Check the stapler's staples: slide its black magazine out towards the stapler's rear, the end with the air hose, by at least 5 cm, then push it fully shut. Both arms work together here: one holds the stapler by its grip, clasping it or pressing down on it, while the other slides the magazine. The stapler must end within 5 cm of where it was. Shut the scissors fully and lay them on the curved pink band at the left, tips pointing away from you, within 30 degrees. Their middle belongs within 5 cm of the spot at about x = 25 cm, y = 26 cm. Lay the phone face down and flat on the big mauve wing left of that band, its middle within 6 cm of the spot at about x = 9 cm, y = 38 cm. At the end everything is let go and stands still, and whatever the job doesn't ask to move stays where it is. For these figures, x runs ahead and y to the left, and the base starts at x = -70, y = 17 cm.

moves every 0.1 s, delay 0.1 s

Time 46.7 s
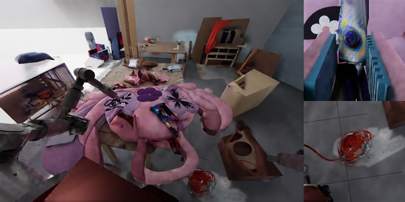C541 R637618286520587546592500460074e631604216 L436622401535585539575499434018e397596322 E523541

B493497519
B493498519
B496499520
B500501520
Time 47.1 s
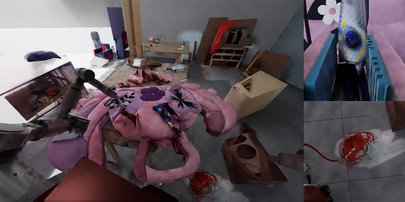C541 R637618286520587546592500460074e631604216 L436622401535585539575499434018e397596322 E523541

B503503520
B504503520
B505504520
B505504519
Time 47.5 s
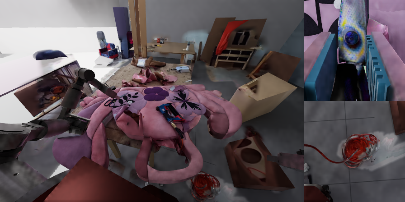C541 R637618286520587546592500460074e631604216 L436622401535585539575499434018e397596322 E523541

B506504519
B506504519
B506504519
B506505520
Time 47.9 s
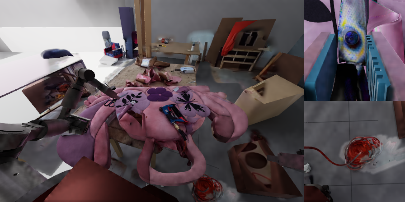C541 R637618286520587546592500460074e631604216 L436622401535585539575499434018e397596322 E523541

B506505520
B506505520
B506504520
B506504519
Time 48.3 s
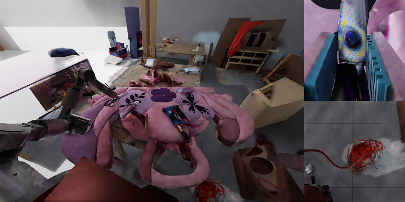C541 R637618286520587546592500460074e631604216 L436622401535585539575499434018e397596322 E523541

B506504519
B506504519
B506504519
B506504520
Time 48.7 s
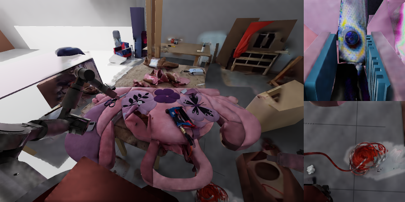C541 R637618286520587546592500460074e631604216 L436622401535585539575499434018e397596322 E523541

B506505520
B506505520
B506505520
B506504519
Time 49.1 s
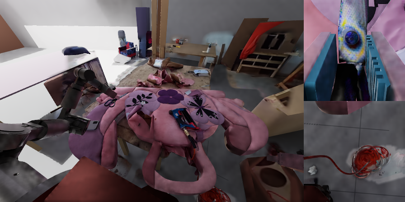C541 R637618286520587546592500460074e631604216 L436622401535585539575499434018e397596322 E523541

B505504519
B506504519
B506504519
B506504520
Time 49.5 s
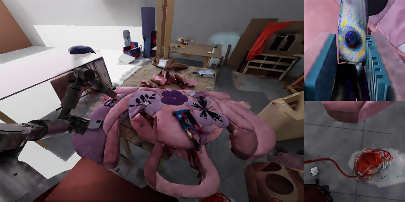C541 R637618286520587546592500460074e631604216 L436622401535585539575499434018e397596322 E523541

B506504520
B506505520
B506505520
B506505519
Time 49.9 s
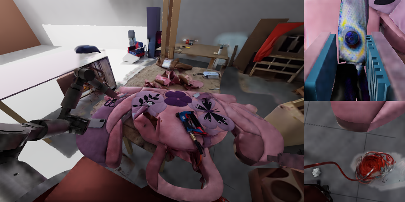C541 R637618286520587546592500460074e631604216 L436622401535585539575499434018e397596322 E523541

B506504519
B506504519
B506504520
B506504520
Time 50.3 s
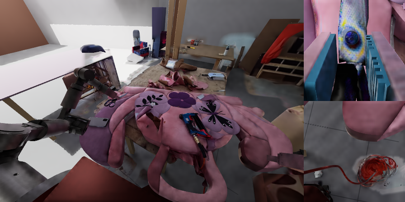C541 R637618286520587546592500460074e631604216 L436622401535585539575499434018e397596322 E523541

B506504520
B504503514
B503502508
hold
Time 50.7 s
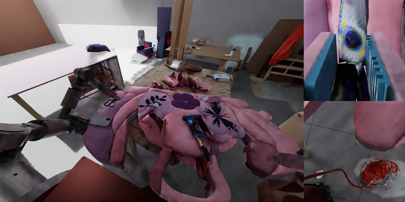C541 R637618286520587546592500460074e631604216 L436622401535585539575499434018e398596322 E523541

hold
hold
hold
hold
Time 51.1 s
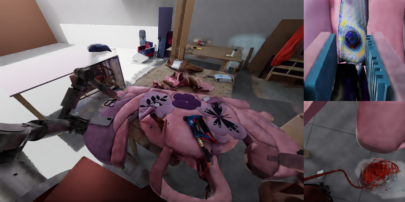C541 R637618286520587546592500460074e631604216 L436622401535585539575499434018e398596322 E523541

L507501501500496500490
L514502501500493500490
L531507501500486500490
L543511503501480500490
L536525500501483500490
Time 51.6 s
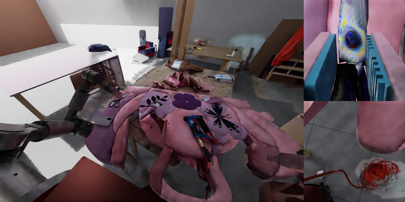C541 R637618286520587546592500460074e631604216 L444624402527585544586499448018e404599321 E523541

L520538498500485500490
L503543496500491500490
L493542496500496500490
L489539497
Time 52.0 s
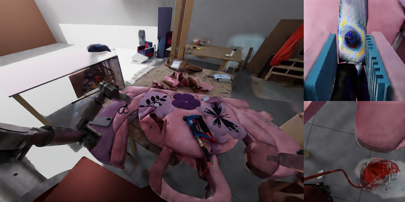C541 R637618286520587546592500460074e631604216 L451639401520585549593499464018e413608315 E523541

L491535497500498500490
L495525498
L499516499
L500507499
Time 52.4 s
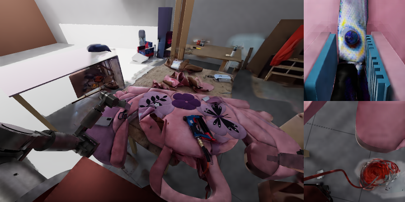C541 R637618286520587546592500460074e631604216 L448652400519585550594499466018e410613308 E523541

L500502499
hold
hold
hold
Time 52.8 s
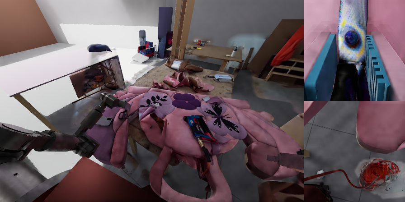C541 R637618286520587546592500460074e631604216 L449652400519584551594499466018e411614308 E523541

L500500500500500501526
L500500500500500501526
L501501499499501500515
L500500500500500500500 B500500500
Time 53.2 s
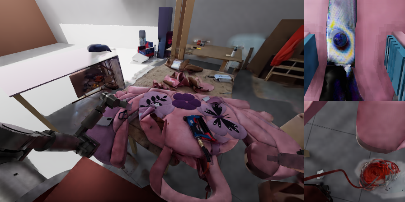C541 R637618286520587546592500460074e631604216 L450652400520584550594498466042e411613308 E523541

L500500500500500500500
L495502500
L498500500
hold
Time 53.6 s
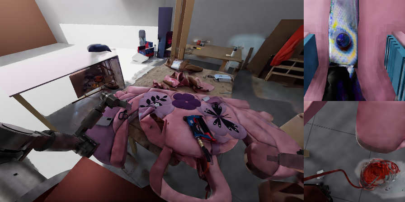C541 R637618286520587546592500460074e631604216 L450652400520584550594498466042e411613308 E523541

hold
R496499504502503503500 L499494500
R492498508503506505500 L500487500
R482496516505512510500 L502471501
R475494522508517515500 L504458502
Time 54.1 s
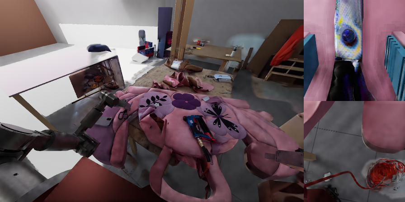C541 R634618288518586548588507454074e629605218 L449649400519585549594499466042e411612310 E523541

R471493526510519518500 L519454506502503499509
R470493527510520519500 L534454509502505499509
R468494528510520519500 L545456511503507499514
R468494529510520518500 L550458511503508499511
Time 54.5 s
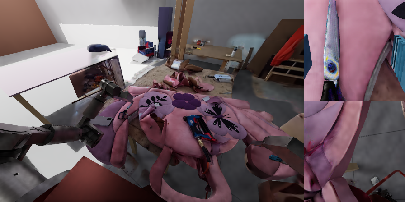C541 R621614301511582557562539432074e617608228 L461629403523583550592499460059e418603319 E523541

R468498531510519518500 L554464506503509499511
R469501533509518518500 L558468500503510499508
R471507533507515517500 L560477492503511499506
R473512534506512515500e467509503 L561482486503511498500
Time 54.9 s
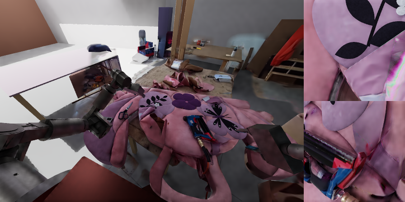C541 R610615313507576564532559426074e605611232 L481617403529582550586500450070e429595325 E523541

R476518533504509513500 L561489480502512498500
R478522532503506511500 L561493477502512499500
R482523530502505510500 L560497475502512499500
R483523529502504509500 L559498473501512498500
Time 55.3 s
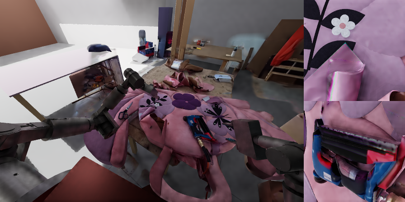C541 R600624328501573568509568427074e595614233 L509614393540580545575500434073e441592324 E523541

R488516520501502506500e503500499 L558500472501512498500
R492509512500501504500e510498499 L558500471502512498500
R498504505 L557503468502512498500
L556505466501512498500e516493496
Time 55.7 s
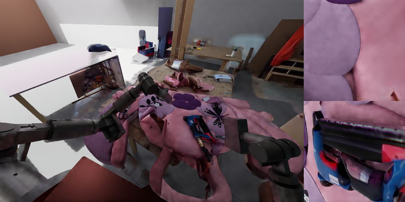C541 R596629334497573569502569428074e595615232 L533615380550577539562499422073e451590320 E523541

L553507464501511498500e513494496
L550509463502510498500
Re510499498 L549513459502510498500
Re512498497 L547515457501510498500
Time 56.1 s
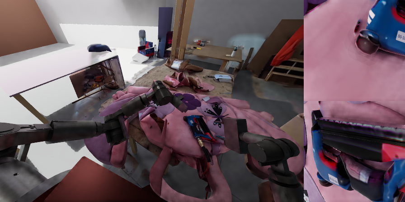C541 R596629334497573569502569428074e595614232 L555619364557575532549500413073e458589317 E523541

L544515458501509497500e511497494
L542515460501508497500e509495496
L528513472502506499500
L519506481501504499500
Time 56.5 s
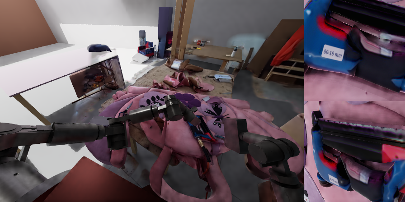C541 R596629334498572569503569428074e597614232 L569625350563573527540499408073e462589313 E523541

L510501491
Re506499498 L503499497e500497503
Re506499498 L501498499e498497504
hold
